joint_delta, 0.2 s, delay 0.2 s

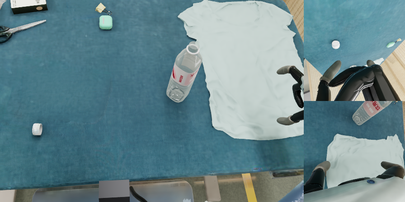R joints 4 -65 0 -96 -87 90 -10, 309 -394 183, 44 38 -81, 89 -3 46, 100, tips -5 72 141, -10 161 142, -27 84 109, -35 82 78, -49 87 64. L joints -9 -65 -2 -110 82 81 22, 323 331 167, 35 -65 -68, 92 10 38, 49, tips 25 84 126, 45 126 144, 49 71 97, 49 79 70, 61 81 55. Camera -3 2 722, 49 -13 -86, -8 -99 11

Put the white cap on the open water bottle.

L448431492430390456671497
